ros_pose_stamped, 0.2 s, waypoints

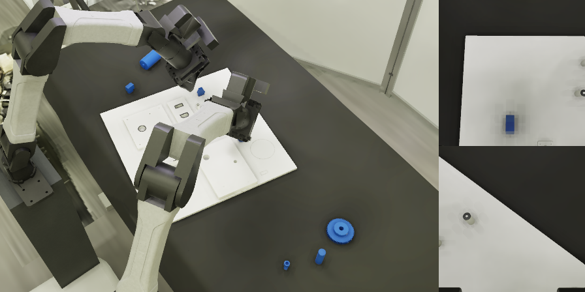R 486 -9 24, 55 26 -79, 44 -90 1, 17. L 462 186 67, 50 -11 -86, -22 -98 0, 27. Camera -62 -598 1098, 37 45 -81, 78 -63 0
right_pose: {position: {x: 0.4859, y: -0.0086, z: 0.0237}, orientation: {x: -0.922, y: -0.214, z: -0.315, w: 0.070}}
right_gripper: {position: 0.0173}
left_pose: {position: {x: 0.4620, y: 0.1856, z: 0.0666}, orientation: {x: 0.958, y: -0.107, z: 0.266, w: 0.027}}
left_gripper: {position: 0.0275}

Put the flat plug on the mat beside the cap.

right_pose: {position: {x: 0.4879, y: -0.0087, z: 0.0427}, orientation: {x: -0.916, y: -0.213, z: -0.331, w: 0.072}}
right_gripper: {position: 0.0000}
left_pose: {position: {x: 0.4960, y: 0.1790, z: 0.0514}, orientation: {x: 0.958, y: -0.106, z: 0.265, w: 0.027}}
left_gripper: {position: 0.0279}
